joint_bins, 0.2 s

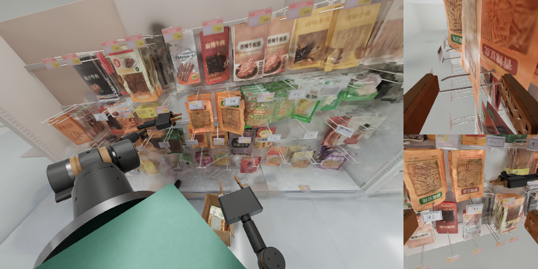R joints 111 -126 43 59 76 -9 -92, 378 271 799, 45 89 5, -89 45 -1, 72. L joints -88 -36 73 -50 21 -84 112, 486 758 909, 79 -61 9, 61 79 1, 40. Base. Head 49 43. Camera 126 40 1356, 45 64 -62, 73 -66 -16

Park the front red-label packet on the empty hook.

128 128 128 128 128 128 128 254 123 128 133 126 129 133 127 110 128 128 128 128 128
